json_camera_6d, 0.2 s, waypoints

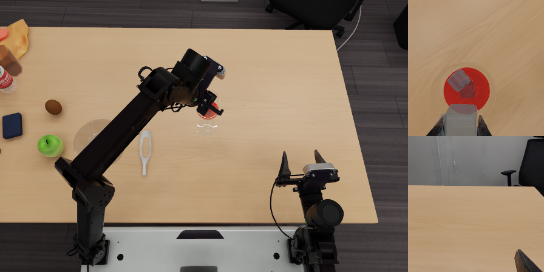R 277 55 794, -7 -90 42, 100 -5 7, 88. L -1 -106 781, 32 -3 95, 77 58 -24, 24. Camera 904, 1 -40 -91
{"right": {"position": [0.277, 0.055, 0.794], "rotation": [0.043, -0.427, -0.903, 0.996, -0.048, 0.071], "gripper": 0.088}, "left": {"position": [-0.001, -0.106, 0.781], "rotation": [0.546, -0.811, -0.210, 0.775, 0.584, -0.242], "gripper": 0.024}}

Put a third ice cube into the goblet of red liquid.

{"right": {"position": [0.277, 0.055, 0.794], "rotation": [0.044, -0.427, -0.903, 0.996, -0.048, 0.071], "gripper": 0.088}, "left": {"position": [0.000, -0.108, 0.779], "rotation": [0.536, -0.816, -0.216, 0.781, 0.576, -0.241], "gripper": 0.017}}
